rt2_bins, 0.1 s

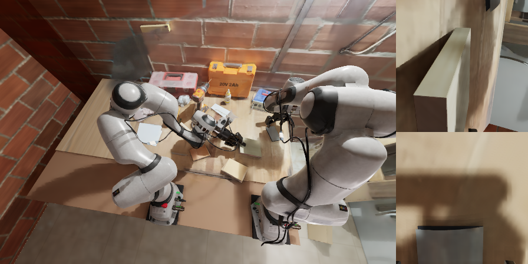R 506 -346 46, -11 -3 -99, 30 -95 0, 83. L 330 -133 64, -24 -85 -46, 3 -48 88, 34. Camera -99 20 929, 49 13 -86, 14 -99 -7

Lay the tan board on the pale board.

0 123 131 134 128 128 129 47 128 129 126 129 128 128 84
